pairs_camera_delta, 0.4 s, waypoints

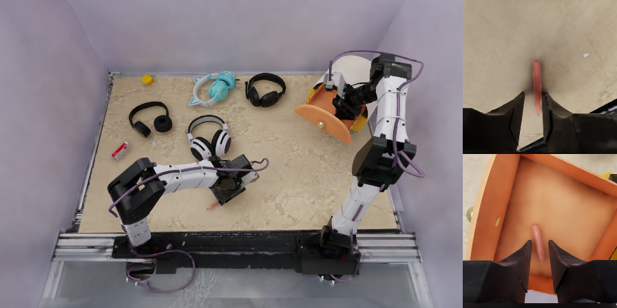R 355 -138 948, -52 17 84, 31 -88 36, 27. L -35 157 1008, 12 35 93, 56 75 -35, 27. Camera 984, -1 -46 -89

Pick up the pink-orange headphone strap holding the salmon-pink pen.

R: position x=+0 y=+0 z=-2 rotation rx=+0.4 ry=+0.0 rz=+0.0 grip=-27 | L: position x=+0 y=+2 z=-3 rotation rx=-1.1 ry=+0.3 rz=-0.8 grip=-27
